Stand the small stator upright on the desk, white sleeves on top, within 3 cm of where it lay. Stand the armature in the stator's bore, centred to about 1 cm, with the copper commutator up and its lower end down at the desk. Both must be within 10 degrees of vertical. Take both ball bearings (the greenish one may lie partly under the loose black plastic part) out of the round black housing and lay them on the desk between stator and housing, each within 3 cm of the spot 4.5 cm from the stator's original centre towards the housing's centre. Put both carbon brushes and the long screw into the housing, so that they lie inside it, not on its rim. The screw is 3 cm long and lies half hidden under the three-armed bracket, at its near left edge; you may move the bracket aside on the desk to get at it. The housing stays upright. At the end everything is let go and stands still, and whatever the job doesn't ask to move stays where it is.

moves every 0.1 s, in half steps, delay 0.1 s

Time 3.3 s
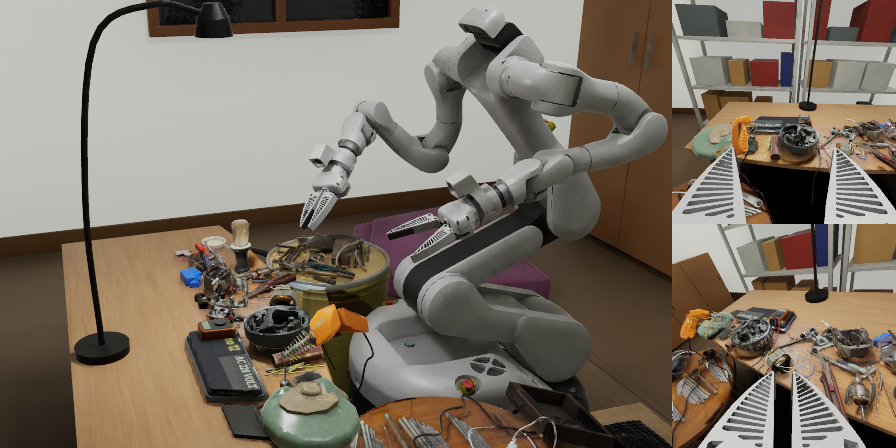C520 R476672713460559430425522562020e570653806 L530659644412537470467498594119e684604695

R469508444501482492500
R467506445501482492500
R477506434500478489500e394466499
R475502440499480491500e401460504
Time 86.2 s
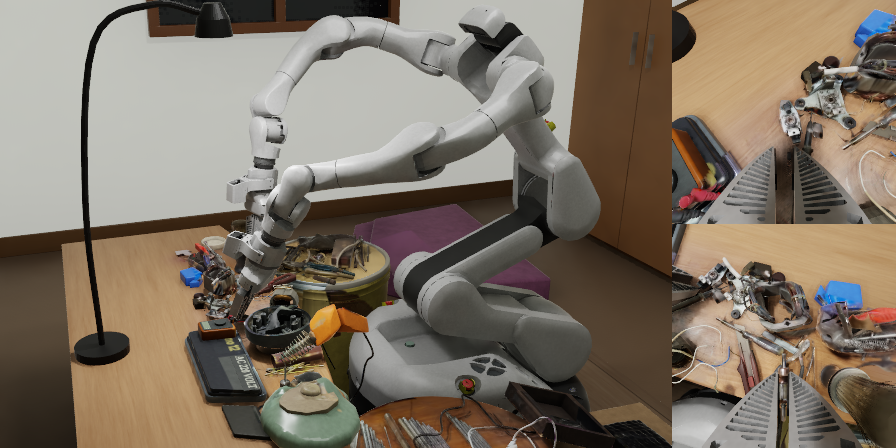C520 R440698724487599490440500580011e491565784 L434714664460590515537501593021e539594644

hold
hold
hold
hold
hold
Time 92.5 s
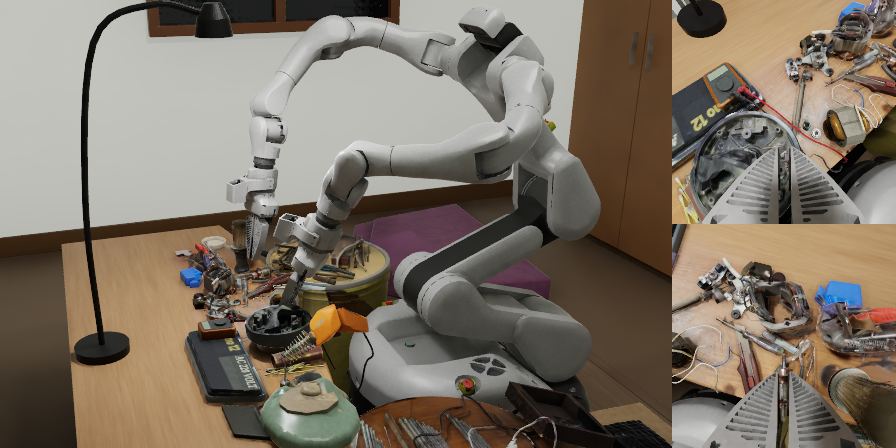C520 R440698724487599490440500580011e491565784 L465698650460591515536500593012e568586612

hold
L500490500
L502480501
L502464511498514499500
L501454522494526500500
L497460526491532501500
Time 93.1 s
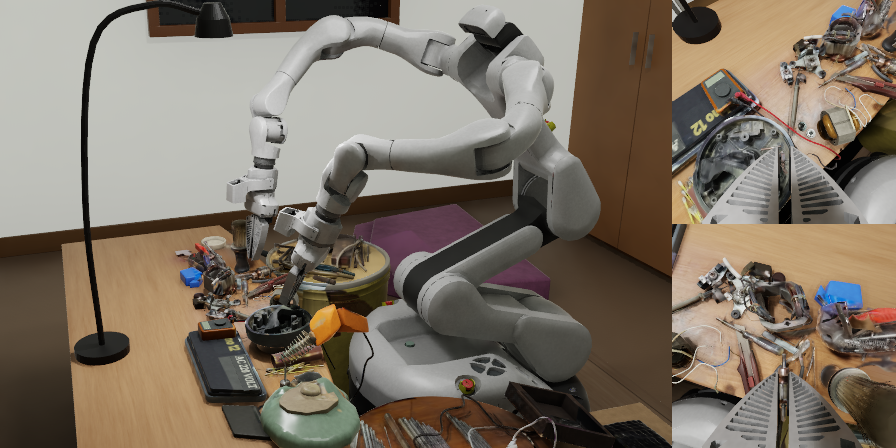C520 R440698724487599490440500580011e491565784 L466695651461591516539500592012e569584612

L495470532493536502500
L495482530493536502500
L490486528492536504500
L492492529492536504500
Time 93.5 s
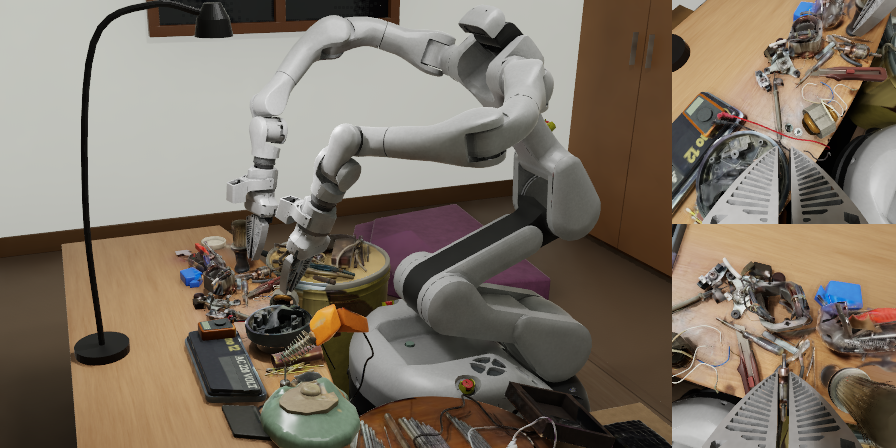C520 R440698724487599490440500580011e491565784 L466690657467592520563506578012e565577613

L491494531492536504500
L492496529492536504500
L492498527492534504500
L492498527492534504500
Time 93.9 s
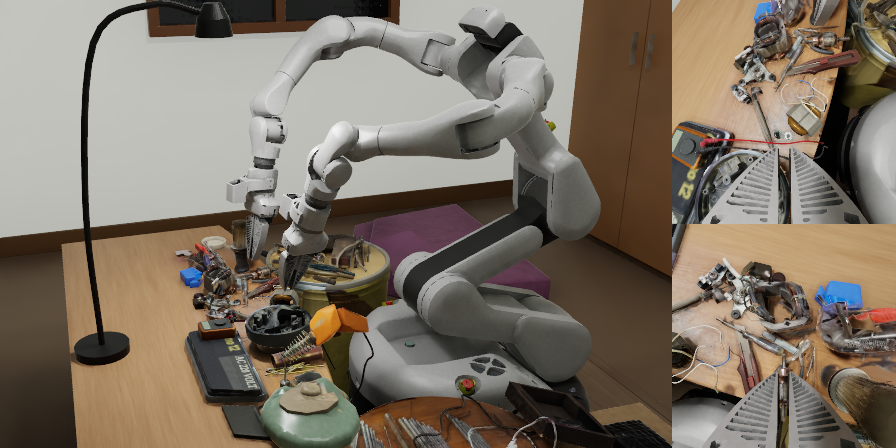C520 R440698724487599490440500580011e491565784 L466691662471593523581510558012e561574616

L492498527492536504500
L492498527492536504500
L492500527493536502500
L492500527493536502500
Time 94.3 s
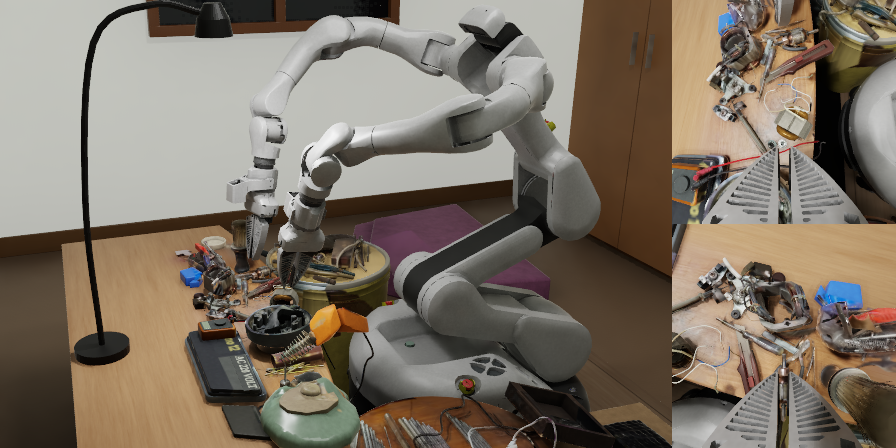C520 R440698724487599490440500580011e491565784 L466691667476594525593514535012e556572619

L492500529492536504500
L494502528492534504500
L495502524493530502500e484508515
L496500518496522501500e488508510
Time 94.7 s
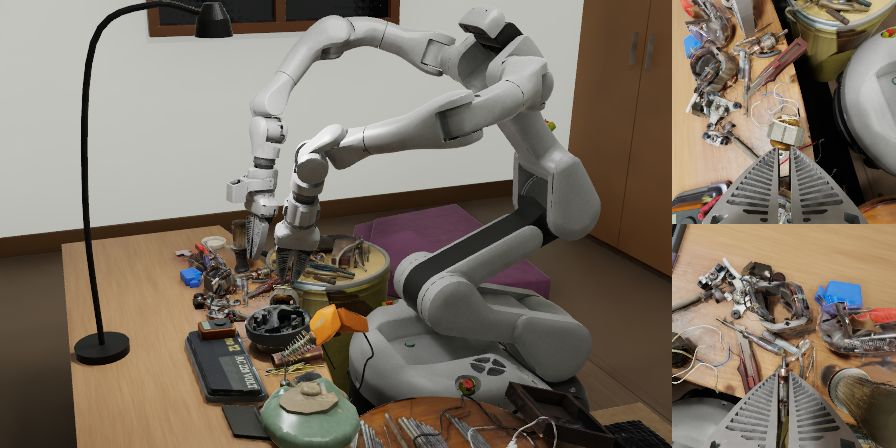C520 R440698724487599490440500580011e491565784 L466692672481595525598516513012e552571623

L503512514498516499500
L502516505497514501500
L501516504496512501500
L501516504496512499500
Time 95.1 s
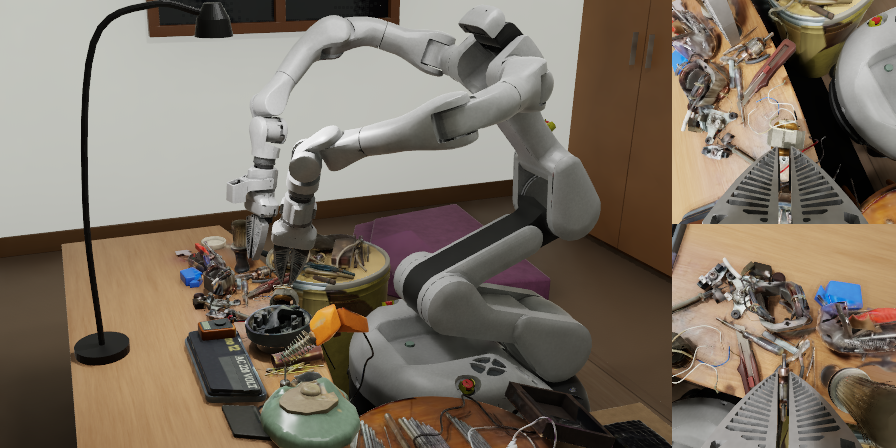C520 R440698724487599490440500580011e491565784 L465693674484596525598517498012e550572625

L502514505498514499500
L503512503497510501500
L501510503
L501506504
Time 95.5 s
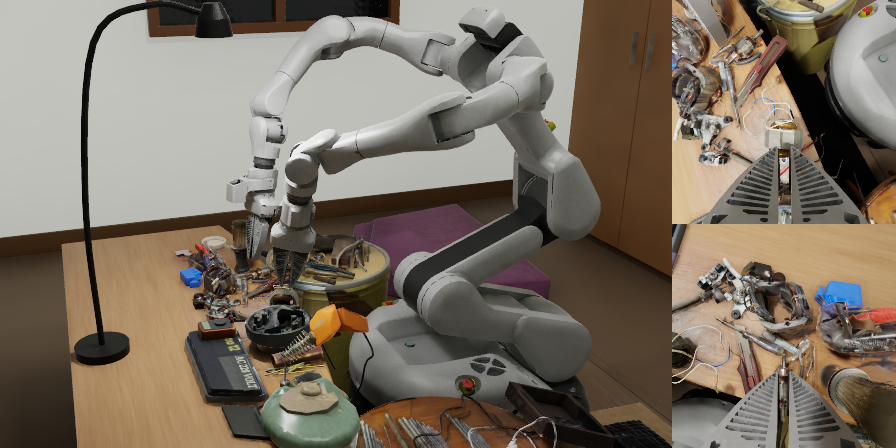C520 R440698724487599490440500580011e491565784 L465695674485596524598517491012e549573626

L501504503
L500504500
L499504502
L499504502
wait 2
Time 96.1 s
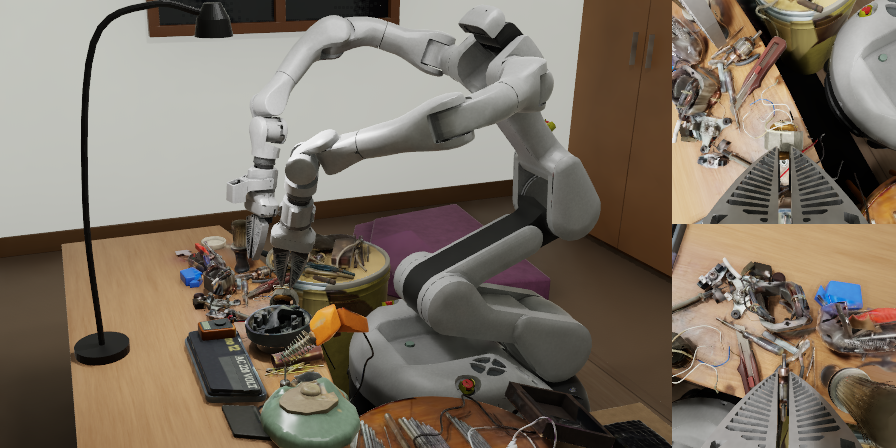C520 R440698724487599490440500580011e491565784 L465695675485596524598517490012e548573626

hold
hold
R500506500500500500521 L501500498500500500540
R500510500500500500521 L501500498500500500540
R500514500501500498511 L500500500500500500540
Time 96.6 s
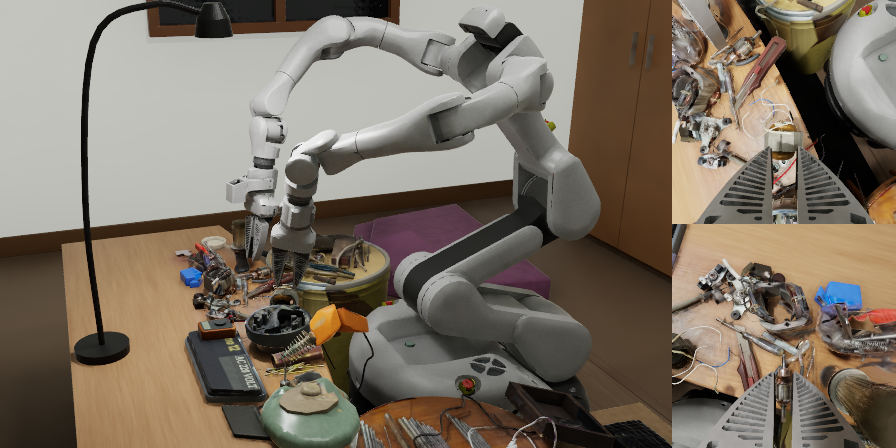C520 R440698724487599490441500580025e491565784 L466695675485596524598517490040e548573627

R502512501 L500500500500500500535
R504514501 L499502502496500501523
R506516502 L499504504489498500508
R504516501 L498500510487498502500
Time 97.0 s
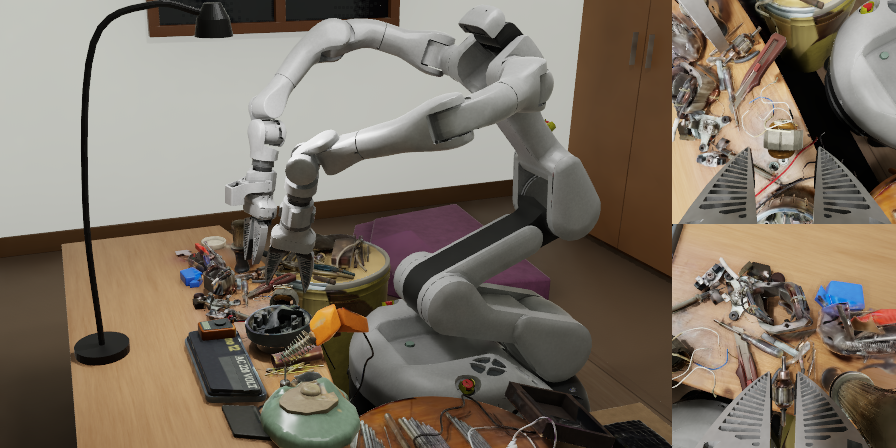C520 R439700724487599490441501581031e491567783 L466696674485597521598517491082e548573627

R502512501 L495496509489498502500
R502512501 L495498507489500500500
R502514501 L495500507489500502500
R500516500 L497500508489498502500
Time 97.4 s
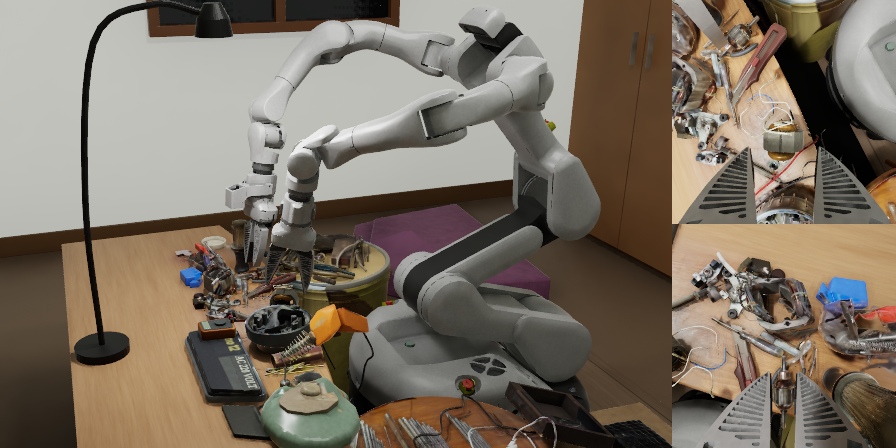C520 R439702724488599490441501581031e491568783 L465697676484598513598517491083e545572631

R500514500 L498500506491498501500
R502512501 L496502505493500502500
R502514501 L497504503
R500516500 L497506503
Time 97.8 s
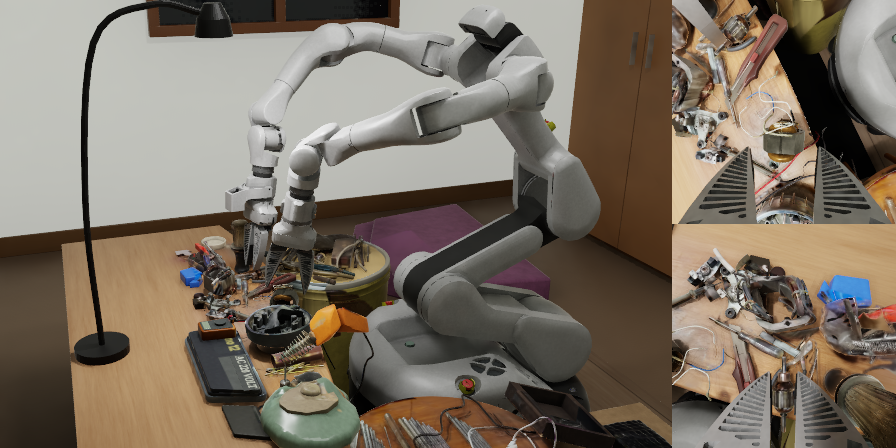C520 R439704724488599490441501581031e490570782 L465698676484598507598517491083e543572633

R502514501 L497506501
R502512501 L499508502496500499500
R500514500 L499510502
R500516500 L499512502496500501500
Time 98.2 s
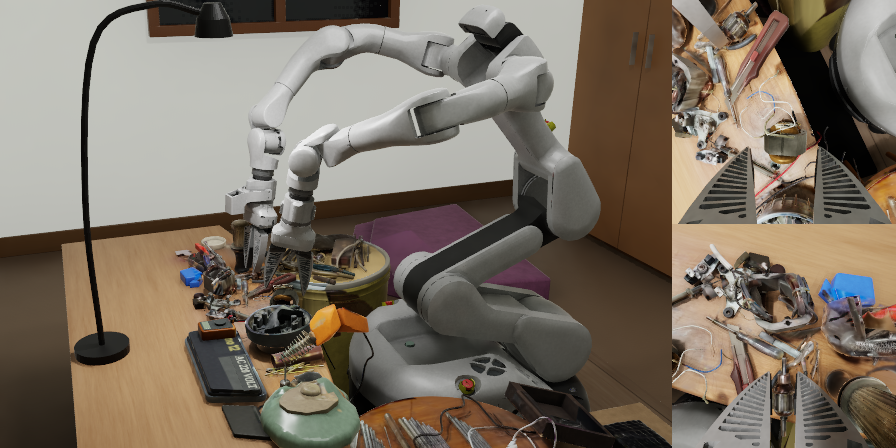C520 R439706724488599490441501581031e490571782 L464699676483598506598517490083e542572635

R502514501 L500510500
R502512501 L501508503
R500514500 L499510502498500499500
R500516500 L500512500496498501500
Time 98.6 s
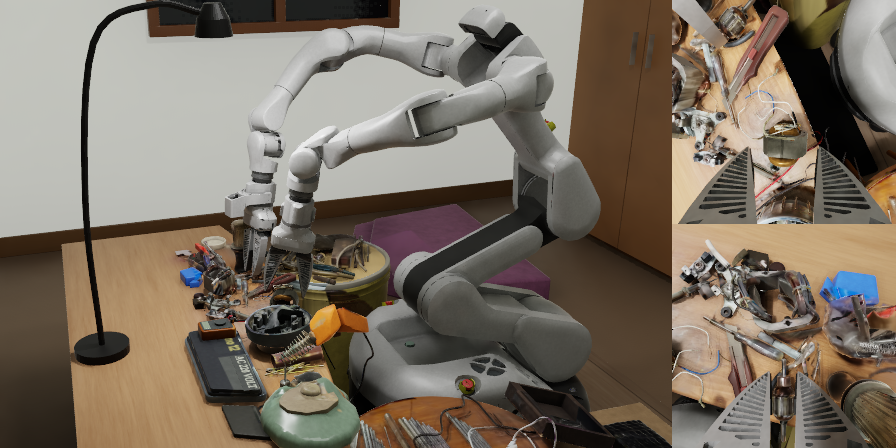C520 R439708723488599490441501581031e490573781 L464701676483598504598517490083e541573636

R502512501 L500508500
R502510501 L501508503
R500510500 L499510504
R502510501 L499512502
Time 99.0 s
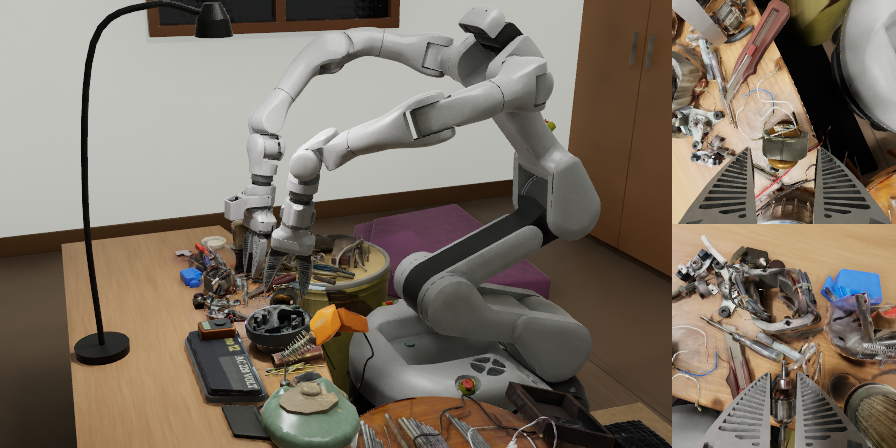C520 R438709723488599490441501581031e490574780 L464703676483598502598517491083e540574637

R502508501 L499510502
R502508501 L499510502
R502508501 L499510502
R502508501 L499512504
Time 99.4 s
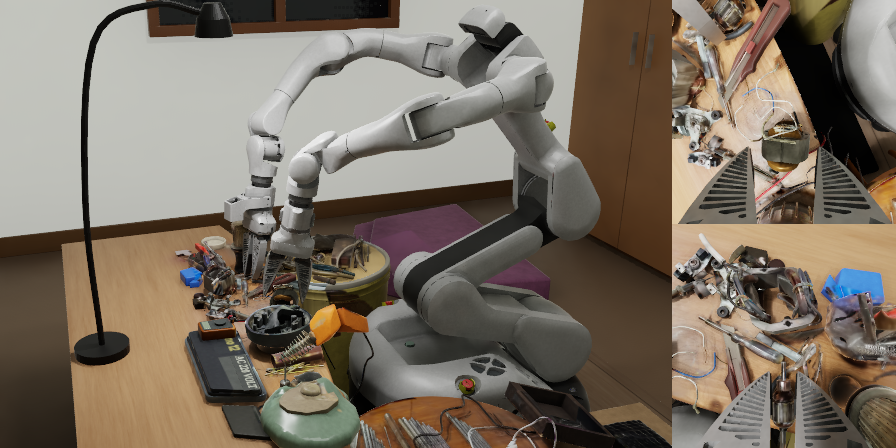C520 R438710723487599490441501581031e490575780 L463705676483598502598517491083e540575638

R502508501 L499508504
R502508501 L501508503
R502508501 L499510502
R501508503 L499512504
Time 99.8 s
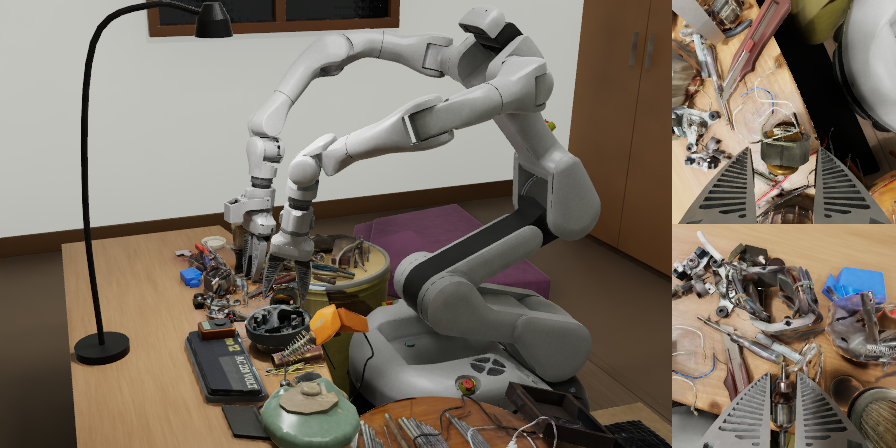C520 R438711723488599490441501581031e490576780 L463706676483598502598517491083e539576639

R502508501 L499510504
R502506501 L501510503
R502504501 L499510502
R502504501 L499508504
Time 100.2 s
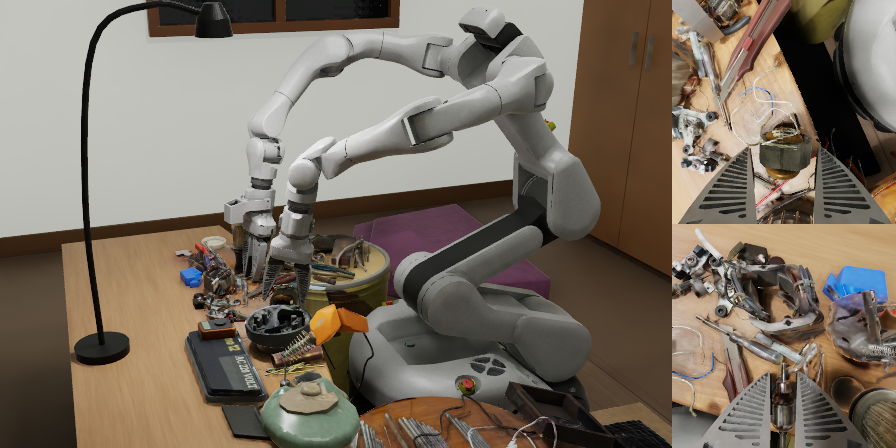C520 R438711723488599490441501581031e490576780 L463708677483598502598517491083e539578640

R502504501 L499510504
L499512504
L501508504
L501502503
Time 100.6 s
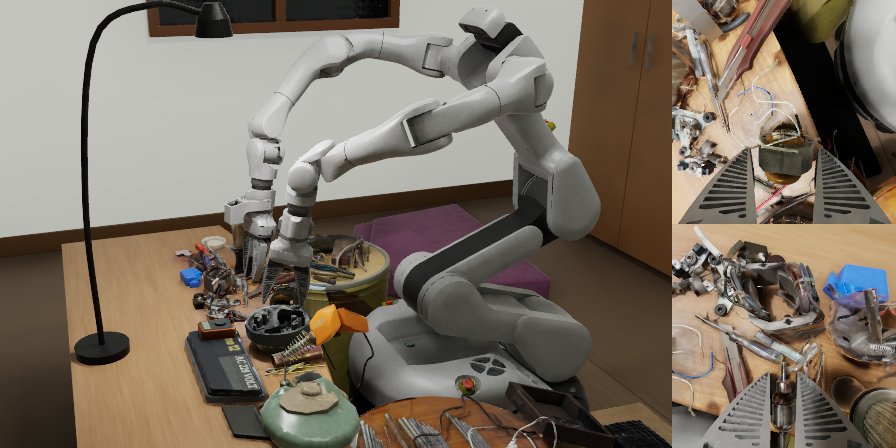C520 R438712723488599490441501580031e490577779 L462710677483598502598517491083e539579640

hold
hold
hold
R500500500502502501491 L501500503500502500491
R500500500502502501491 L499500502500502500491
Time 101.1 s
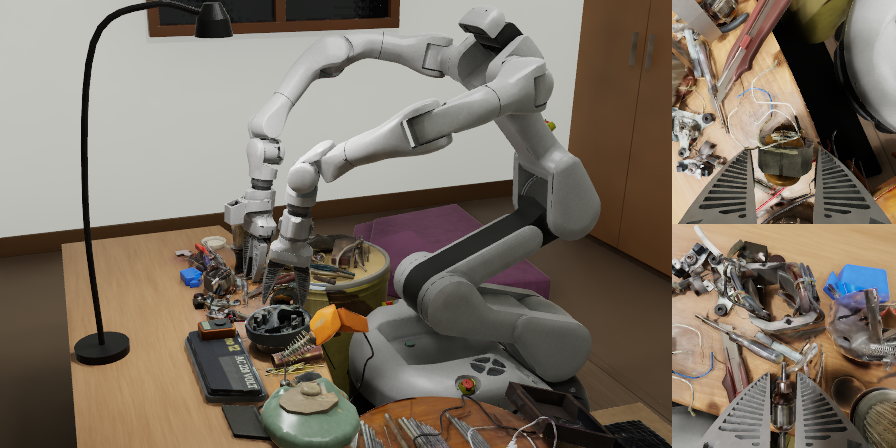C520 R438712723488599490441501580031e490577779 L463710677483598502598517491083e539579640

R503500499500502500483 L499500502500500500481
R502500501500500500485 L500500500500500500481
R502500501500500500487 L500500500500500500481
R502500501500500500492 L500500500500500500491
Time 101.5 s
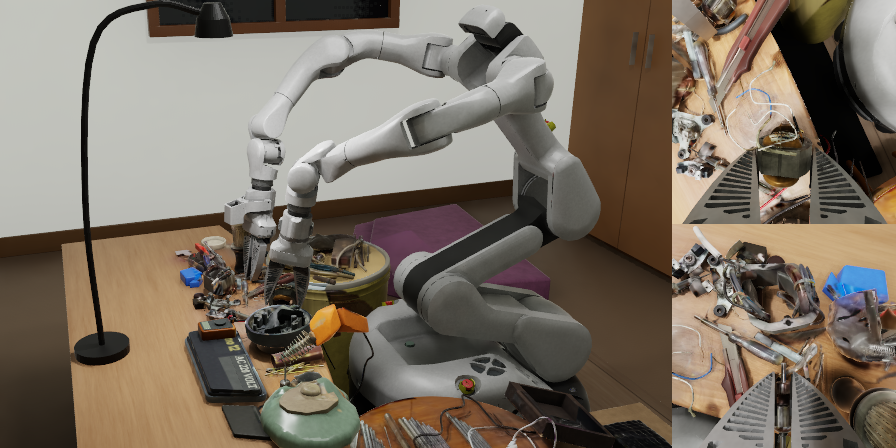C520 R438712723487599491441500581018e491577779 L463710677483598502598517490070e538579640

R502500501500500500492 L500500500500500500491
R501500503500500500492 L500500500500500500491
hold
hold
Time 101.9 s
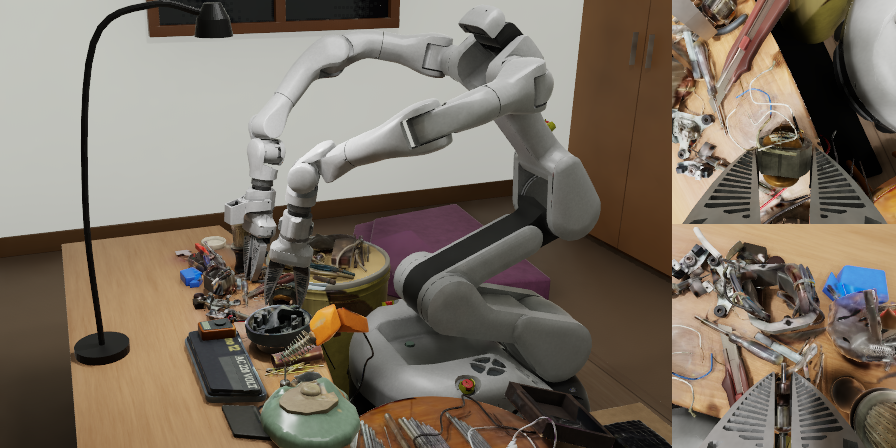C520 R438712723487599490441500581018e490577780 L463710677483598502598517490070e539579640

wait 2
L500494500502498501490
L500490500505496504490
L497486501507494505490
L500490500506496502490
L499490502509494503490
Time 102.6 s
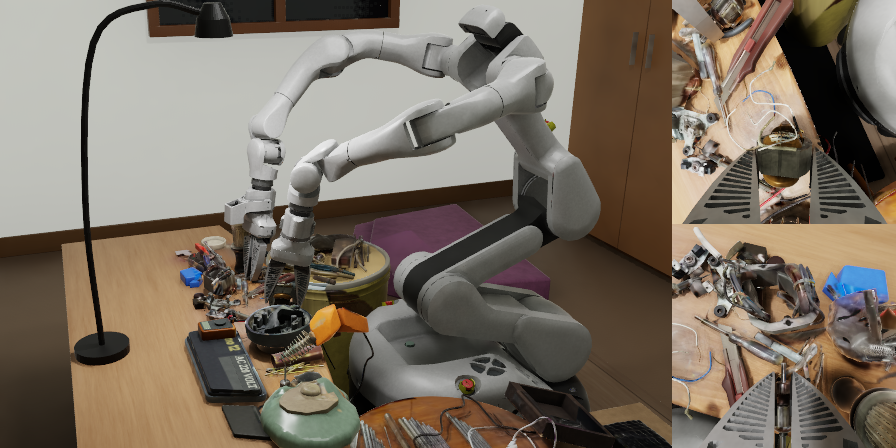C520 R438712723487599490441500581018e490577780 L463709677481598504598519493070e540579637

L498486506512492507490
L501488503512492507490
L504492501511492504490
L503496503518488509490
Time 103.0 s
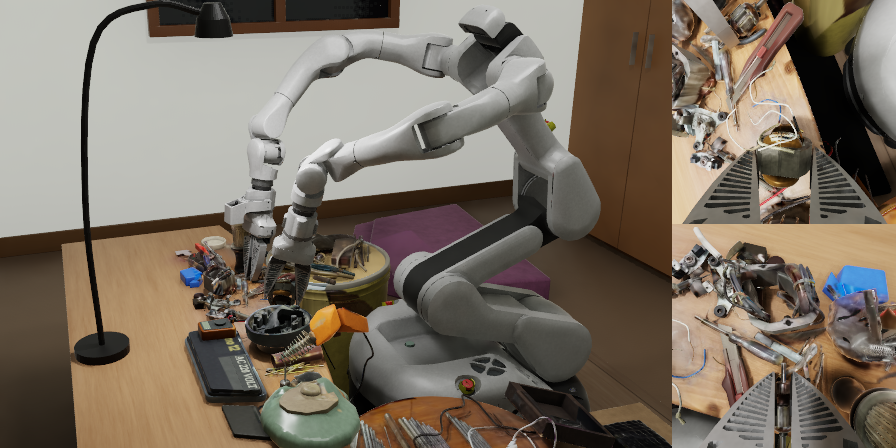C520 R438712723487599490441500581018e490577780 L462707678476597510597524499070e545579632

L501496504525482513490
L506500500529480513490
L508502503531480515490
L507504505529480515490
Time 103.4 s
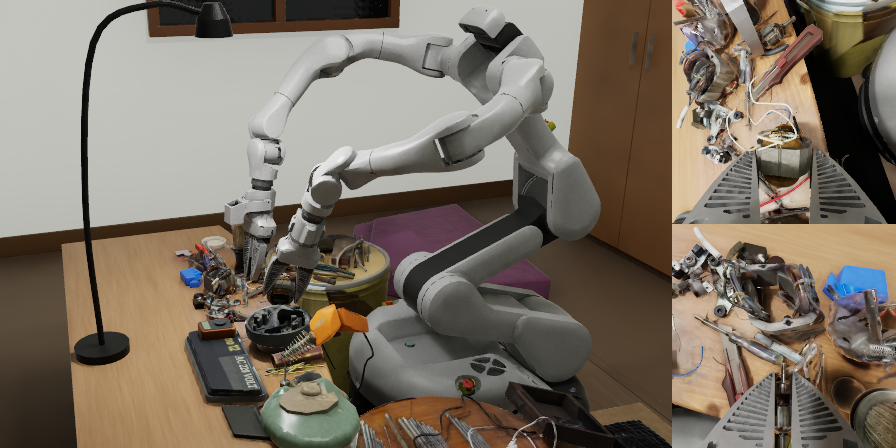C520 R438712723487599490441500581018e490577780 L461705679466592521594532513070e552583623

L509504505529482513490
L506500507531482515490e566544465
L507500505531480515490e566546471
L512508507531480514490
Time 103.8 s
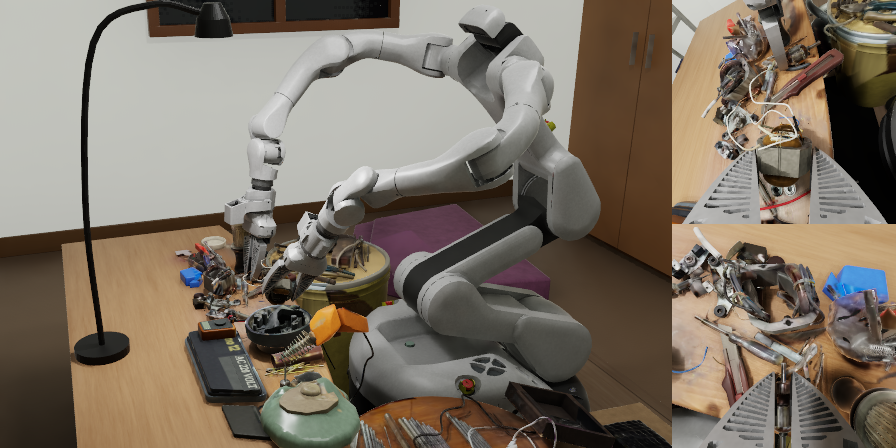C520 R438712723487599490441500581018e490577780 L460704679450579535585539535070e566591614

L510508508529482513490
L505502508531482514490
L504502508531480515490
L502504505531480515490
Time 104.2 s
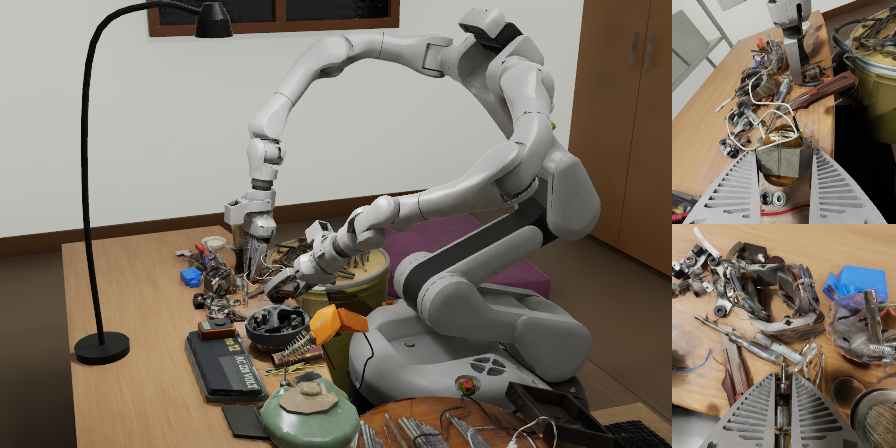C520 R438712723487599490441500581018e490577780 L460704681436564542575538554070e576599612

L504506508531482515490
L502506505531480515490
L504506508531480515490
L502506511531482515490
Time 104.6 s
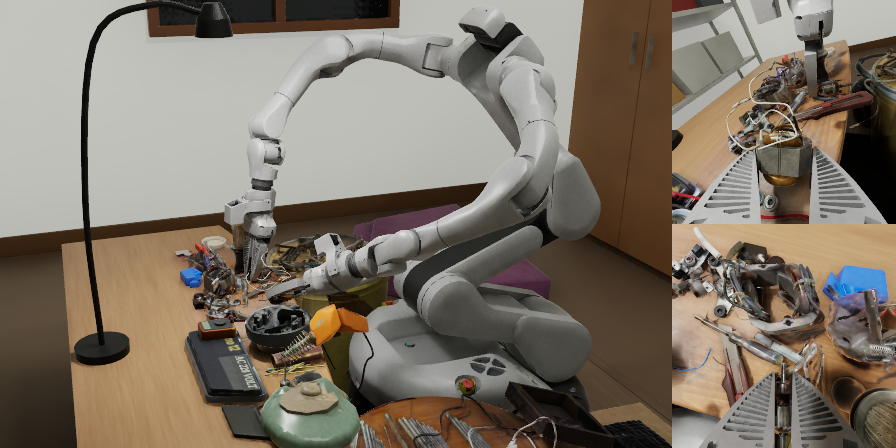C520 R438712723487599490441500581018e490577780 L460705681424547544562534571070e582608613

L500506511531482515490
L500504511531480515490e518574538
L500504513532480516490e517578547
L509514516532482516490
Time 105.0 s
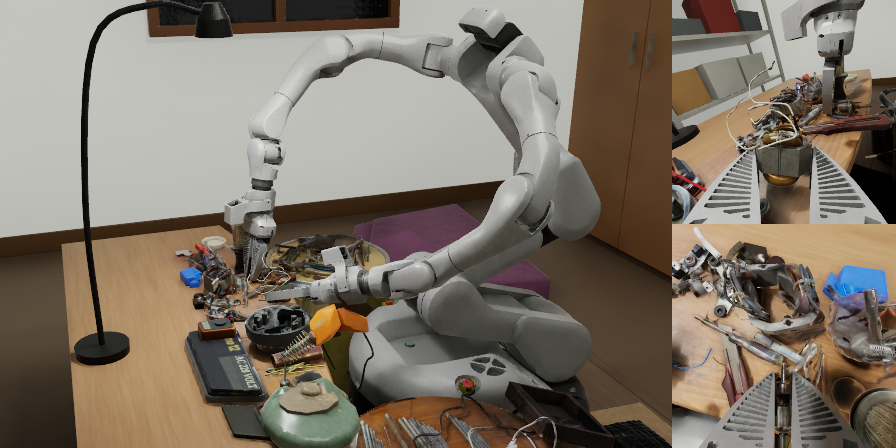C520 R438712723487599490441500581018e490577780 L458705681413529540547524585069e584620620

L506510513532482516490
L498502510531482515490
L500506511527484514490
L500504511519488511490
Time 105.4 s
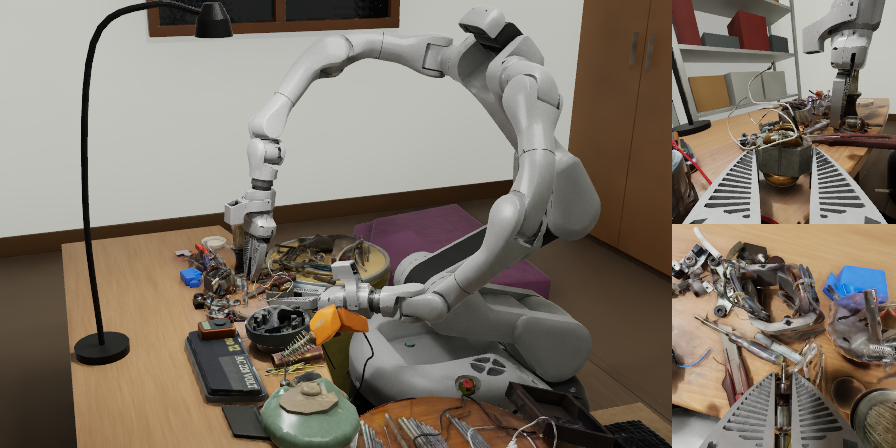C520 R438712723487599490441500581018e490577780 L459707682406511533534511593069e584634632

L500504511516492508490
L499504504514492507490
L499504502512492507490
L500502506509494505490
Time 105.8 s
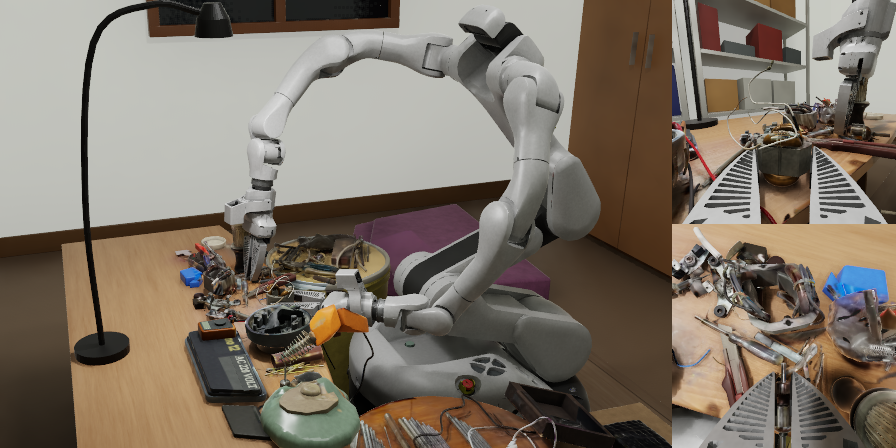C520 R438712723487599490441500581018e490577780 L459710683404503528528503596069e582642645

L501502504507496505490
L501502503
L499504502
L499504502
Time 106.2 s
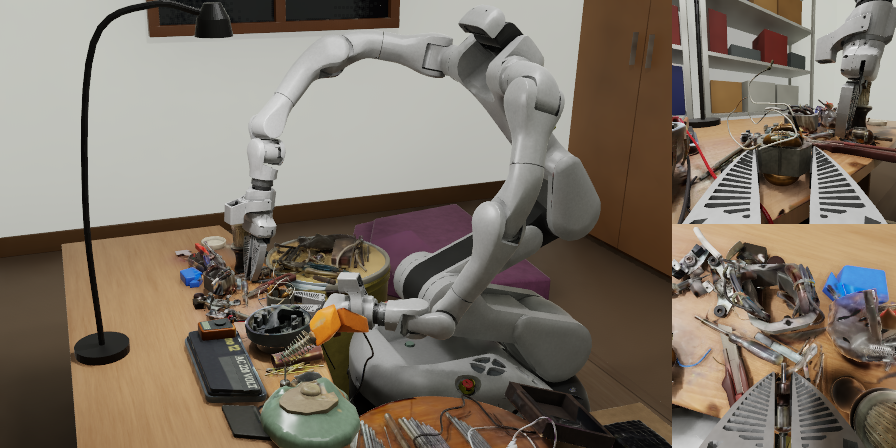C520 R438712723487599490441500581018e490577780 L459710683403500526526500597069e579645653

L499506502
L502504501
L502504501e507502498
L502504501
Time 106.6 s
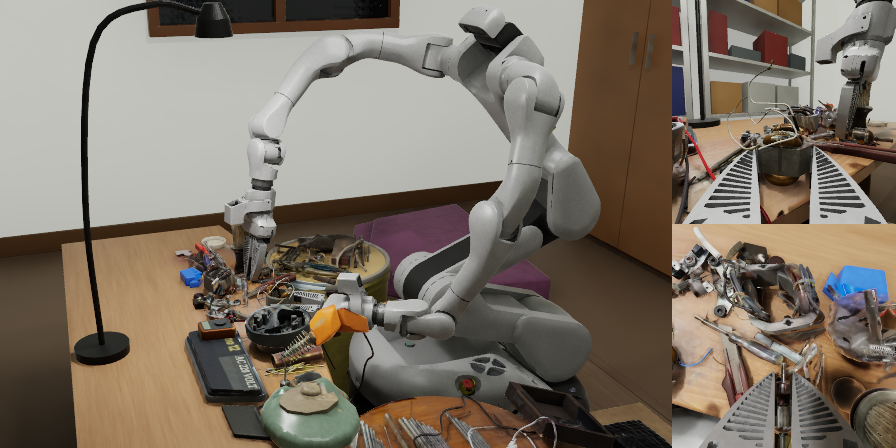C520 R438712723487599490441500581018e490577780 L459710683403499526526500597069e578645655

L504506501
L500500500
hold
hold
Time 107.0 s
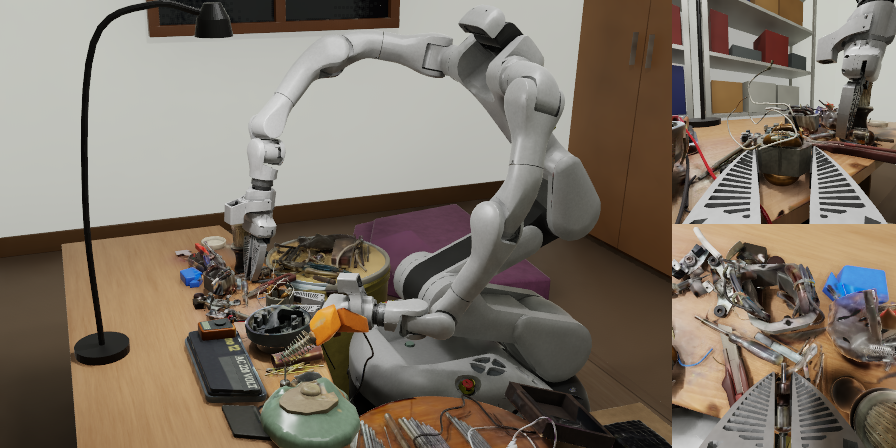C520 R438712723487599490441500581018e490577780 L459710683403500525525500597069e579645654

hold
hold
hold
hold
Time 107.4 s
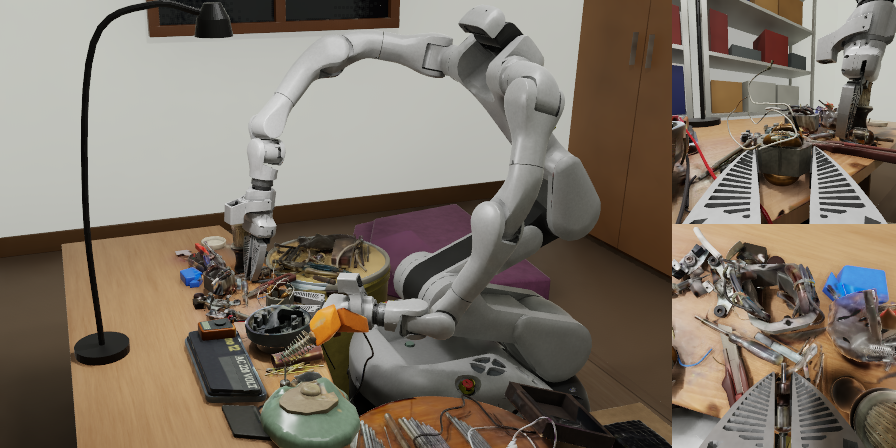C520 R438712723487599490441500581018e490576780 L459710683403500525525500597069e580645654

R502488501 L500500500500500500522
R502478501 L500500500500500500522
R499462504497500503490 L500500500500500500514
R497452503493500506490
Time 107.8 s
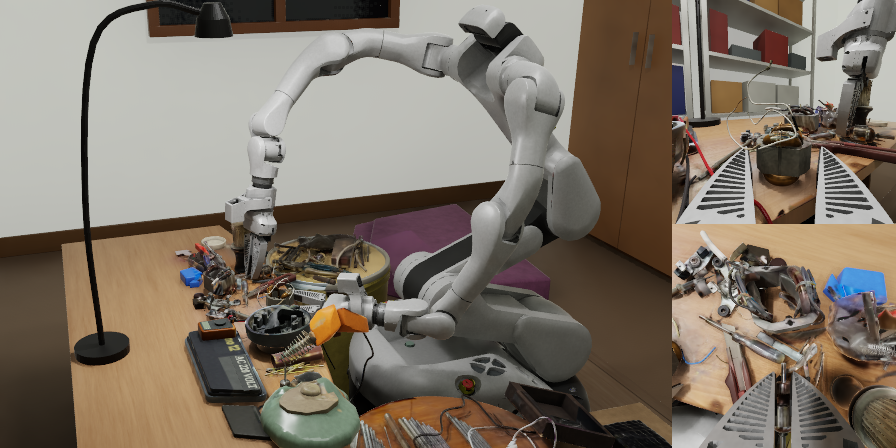C520 R439710723487599490440501580018e491574781 L459710683403500525525500597088e580645653

R495444496488498515490 L519500494
R496442494484498520490 L539500491
R503448486477496523490e517468598 L555504484
R502454482473496526490e522488602 L563502480
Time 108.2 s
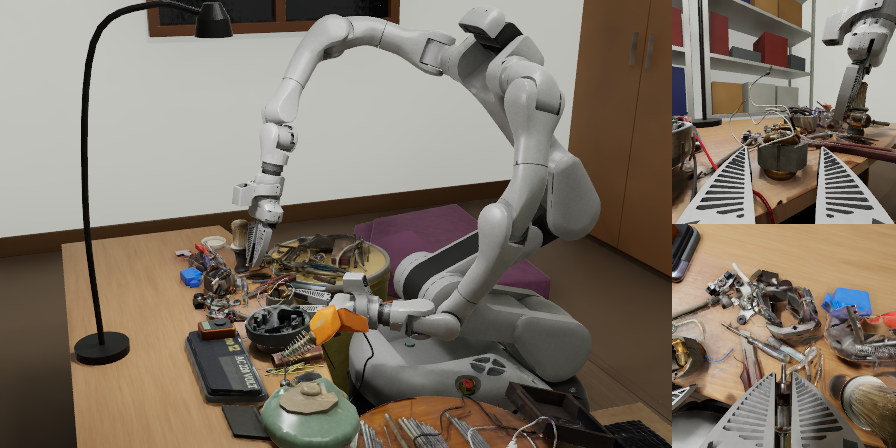C520 R440701721478595480438502578018e492565793 L463710683403499526526500597089e584645649

R510460478472498524490 L567494475
R507462481474498525490 L570488472
R504472489484500515490 L548492479e550492467
R503474491484500513490 L544484473499500497500e554482456
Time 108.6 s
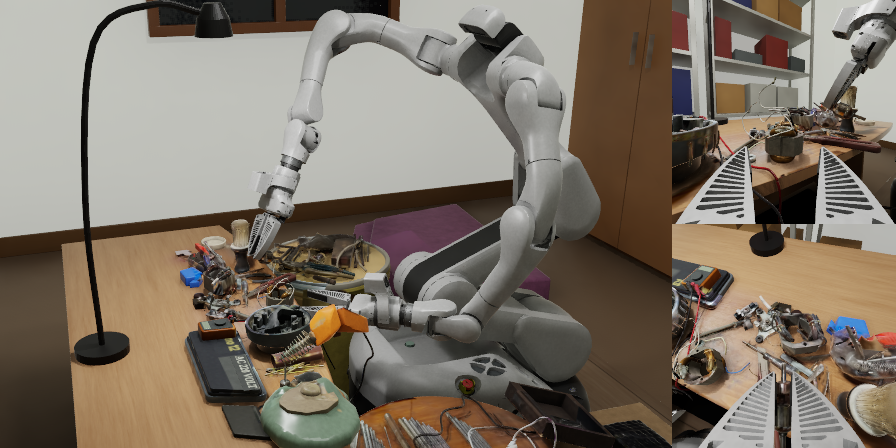C520 R442694717463585463435505576018e496565810 L475708678403499525525500597089e594643640

R500472489482496519490 L553480471498500495500
R506476489481498517490 L550480463
R505476487481500517490e523536547 L547478460498500495500
R509478488481498517490e528544546 L551472459498500493500
